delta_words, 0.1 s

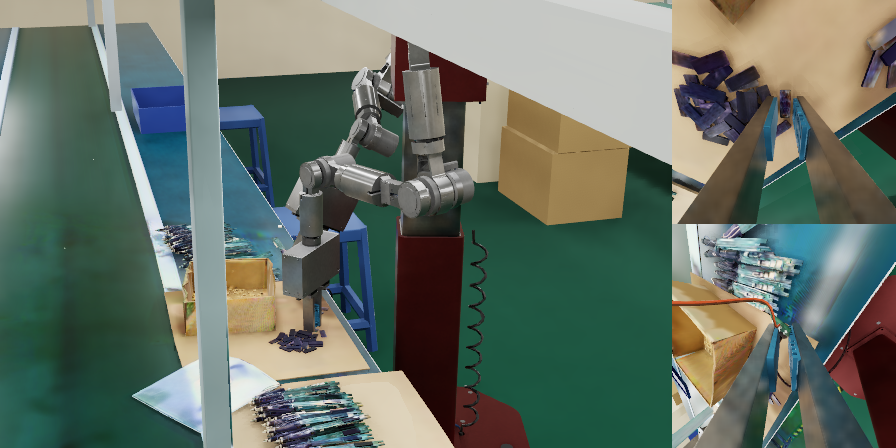R -83 783 1956, -44 87 -21, 71 48 51, 8. L -46 824 1697, 0 100 0, 48 0 88, 14. Base. Camera 845, 0 34 94, 100 0 0

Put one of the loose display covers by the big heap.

R right 0 tipaway 0 close 6 L left 1 up 10 away 1 tipaway 0 open 1 B500500500
